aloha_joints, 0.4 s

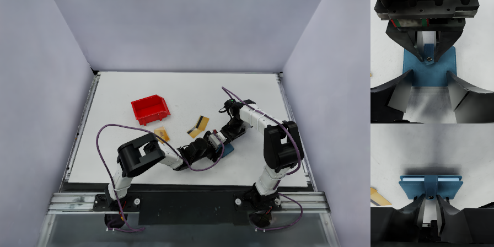R joints 17 102 69 -59 -1 74, 273 -184 44, -3 1 -100, -84 -54 2, 20. L joints -63 118 53 46 -6 -2, 251 -153 37, 52 -79 -33, -84 -55 0, 60. Camera -164 9 946, 51 0 -86, 0 -100 0
[-1.107, 2.065, 0.924, 0.808, -0.102, -0.041, 0.63, 0.289, 1.778, 1.205, -1.035, -0.010, 1.292, 0.21]

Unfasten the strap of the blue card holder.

[-1.107, 2.076, 0.928, 0.743, -0.110, -0.045, 0.64, 0.218, 1.793, 1.264, -1.067, 0.000, 1.207, 0.18]
